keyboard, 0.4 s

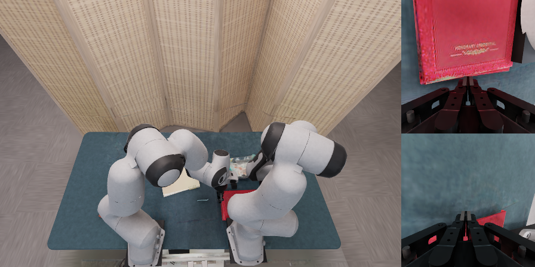R 364 1125 339, 4 87 -50, 13 -50 -86, 1. L 116 1127 328, 3 91 -41, 3 -41 -91, 1. Camera 1159, 1 82 57, 100 -1 0

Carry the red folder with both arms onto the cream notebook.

R> a1 r2 w24 e1 x1 L> a2 r1 w28 e1 x1
